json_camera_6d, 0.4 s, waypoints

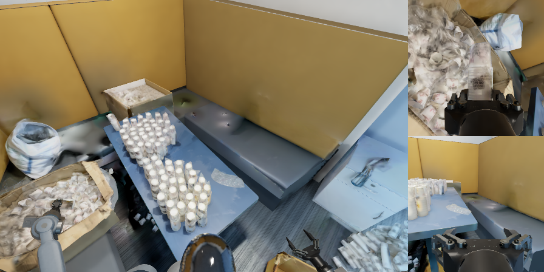R 455 488 943, -33 -47 82, 94 -23 25, 103. L -814 385 1060, -47 -2 88, 17 -98 6, 51. Camera 1431, 4 -70 -71
{"right": {"position": [0.455, 0.488, 0.943], "rotation": [-0.072, -0.851, -0.520, 0.940, -0.232, 0.249], "gripper": 0.103}, "left": {"position": [-0.814, 0.385, 1.060], "rotation": [-0.869, -0.176, -0.462, 0.166, -0.984, 0.064], "gripper": 0.051}}

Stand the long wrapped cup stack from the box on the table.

{"right": {"position": [0.455, 0.488, 0.943], "rotation": [-0.072, -0.851, -0.520, 0.940, -0.232, 0.249], "gripper": 0.103}, "left": {"position": [-0.707, 0.346, 1.083], "rotation": [-0.728, -0.452, -0.516, 0.563, -0.823, -0.072], "gripper": 0.032}}
